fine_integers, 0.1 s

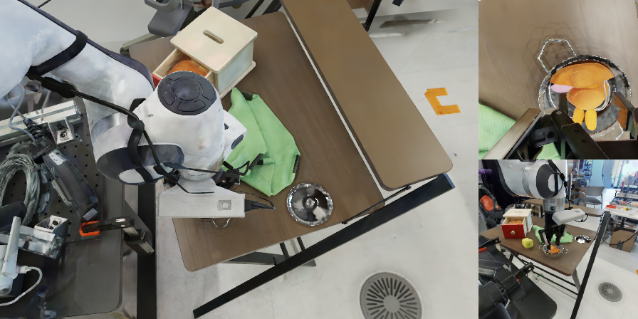R 521 -69 48, 0 -1 -100, -100 5 0, 50. Camera 564 -344 749, 4 45 -89, 100 -7 1
52058,-6898,4768,21609,-22706,55,5037

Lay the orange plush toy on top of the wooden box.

52203,-6611,2913,21619,-22764,-62,5001
